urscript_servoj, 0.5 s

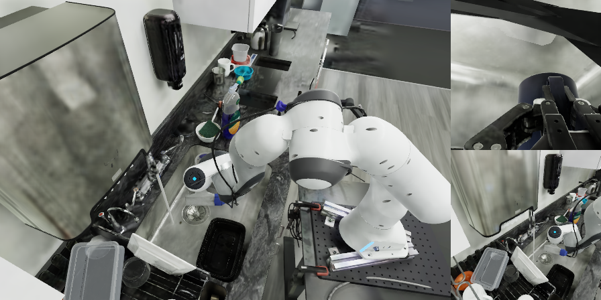R joints 19 50 -31 -111 -38 156 116, 604 -197 -45, 7 -60 -80, 99 12 -1, 15. Camera 422 471 867, 9 -68 -73, -99 -14 0
servoj([0.3341, 0.8681, -0.5325, -1.9337, -0.6600, 2.7296, 2.0191])
rq_move(211)

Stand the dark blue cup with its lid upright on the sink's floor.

servoj([0.2780, 0.9885, -0.4931, -1.8341, -0.6265, 2.7715, 2.0137])
rq_move(255)
